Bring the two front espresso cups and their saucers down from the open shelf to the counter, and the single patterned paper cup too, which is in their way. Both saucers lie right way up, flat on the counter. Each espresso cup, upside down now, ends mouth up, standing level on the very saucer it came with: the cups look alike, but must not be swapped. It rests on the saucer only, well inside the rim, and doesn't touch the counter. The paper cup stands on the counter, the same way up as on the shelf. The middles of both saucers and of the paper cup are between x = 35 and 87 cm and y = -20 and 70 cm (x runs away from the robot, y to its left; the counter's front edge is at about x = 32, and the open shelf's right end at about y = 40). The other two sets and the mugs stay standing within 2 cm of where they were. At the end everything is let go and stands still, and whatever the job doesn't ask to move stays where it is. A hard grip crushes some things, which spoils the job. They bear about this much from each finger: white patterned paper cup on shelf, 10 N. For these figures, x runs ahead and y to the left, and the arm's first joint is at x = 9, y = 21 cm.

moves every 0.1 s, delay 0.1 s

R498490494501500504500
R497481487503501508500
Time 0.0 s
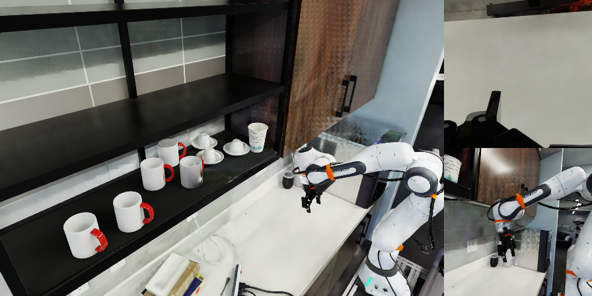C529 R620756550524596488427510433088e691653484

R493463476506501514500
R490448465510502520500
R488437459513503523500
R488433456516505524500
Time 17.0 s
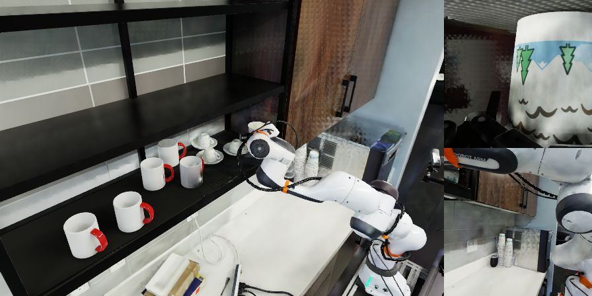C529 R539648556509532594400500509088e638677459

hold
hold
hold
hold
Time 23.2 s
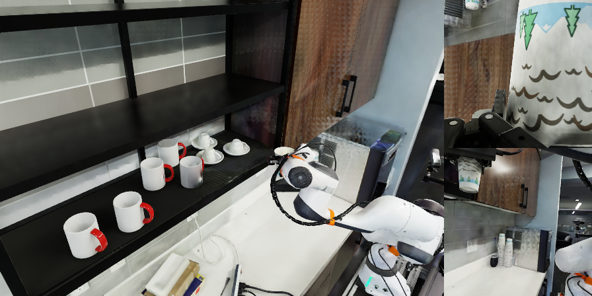C529 R564656515508535593400504507081e668680433

R520532510505501503500
R520534512505500504500
R520540513505500504500
R518532511504500504500
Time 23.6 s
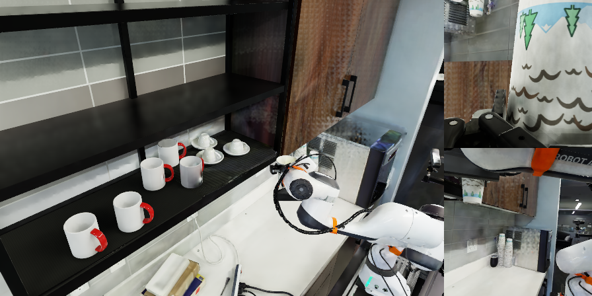C529 R568667517509534594400504508081e673682429

R519533513504500504500
R518535514504500504500
R517540517503500504500
R515533514503500504500
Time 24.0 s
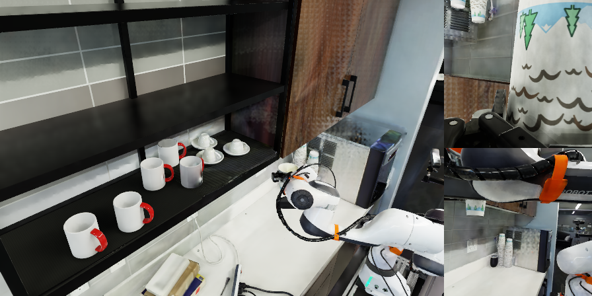C529 R570676519509533594400504508081e677685427

R514535514503500504500
R512538515503499504500
R512544517503499504500
R511536515503499503500
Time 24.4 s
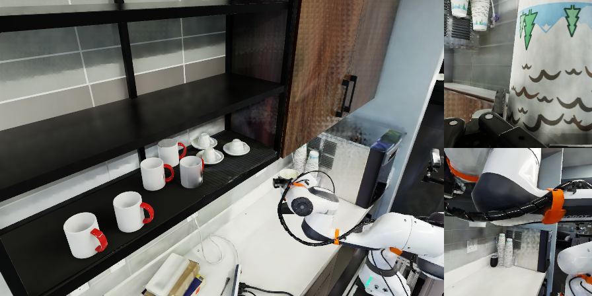C529 R573688523509533594400504509081e680687425

R512537515503499503500
R512538515502499504500
R513543517502499504500
R512534514503499504500
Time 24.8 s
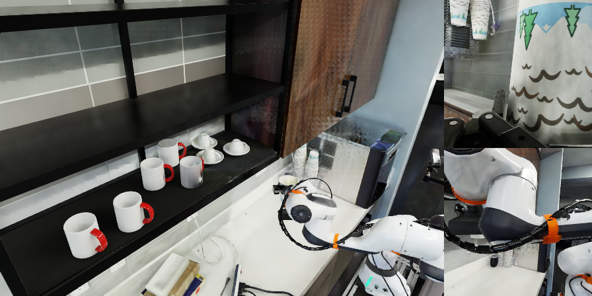C529 R575699528509533594400504508081e681689423

R512535515503499504500
R512538515503499504500
R513543517503499504500
R512534514503499504500
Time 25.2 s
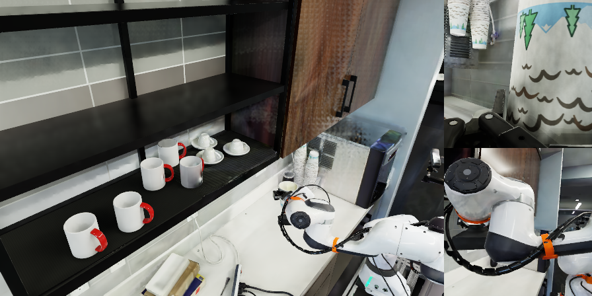C529 R577710532509533594400504508081e682690423

R512534515503499504500
R512536516503499504500
R512541518503499503500
R511533516503499503500
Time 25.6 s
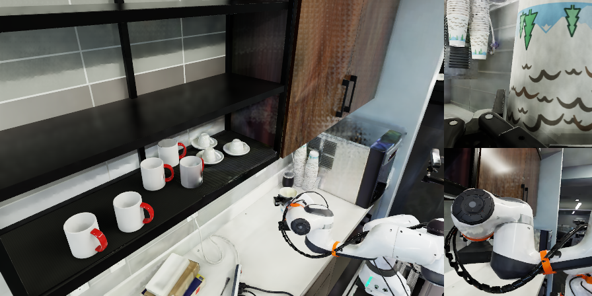C529 R579722535509533594400503508081e681691422

R510533518503500503500
R510535519503500504500
R510540521503499504500
R510532518503499504500
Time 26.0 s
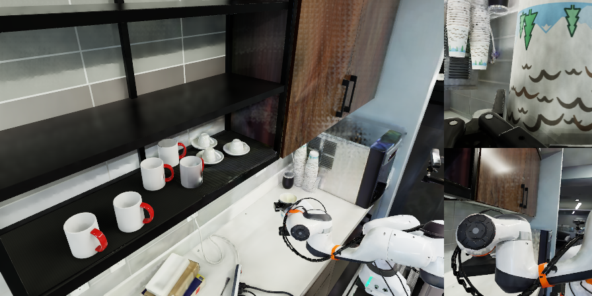C529 R580733539508533594400504508081e679693421

R511532519503500504500
R511534519503500504500
R511539520503499503500
R510531518503499503500
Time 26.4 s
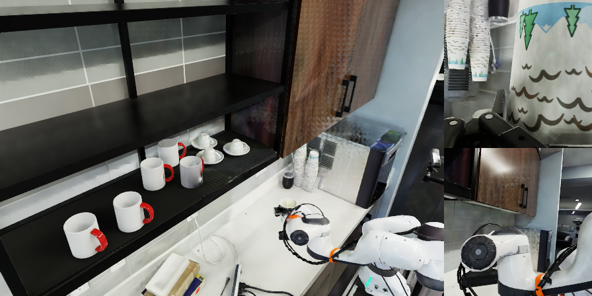C529 R582744543508533594400503508081e676695421

R510531519503499503500
R510533519503499504500
R510538520503499504500
R510530518504499503500
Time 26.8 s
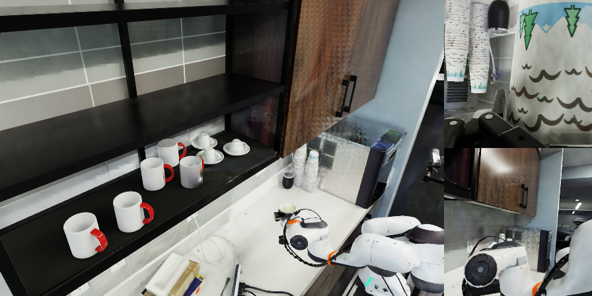C529 R583754547508534594400504507081e671696420

R510530519504499503500
R510532520504499503500
R511537521504499504500
R510529518504499503500
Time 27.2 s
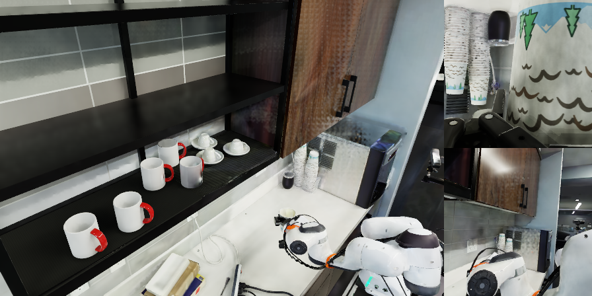C529 R585767551508534594400504507081e664701420

R510529519504499503500
R510531519504499503500
R510537521503499504500
R509528518503499504500
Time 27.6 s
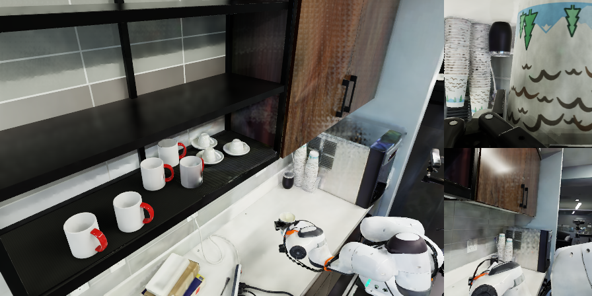C529 R587778555508533594400504507081e658706420

R510529518504499503500
R509531516504498503500
R509537515504498503500
R506526513504498503500
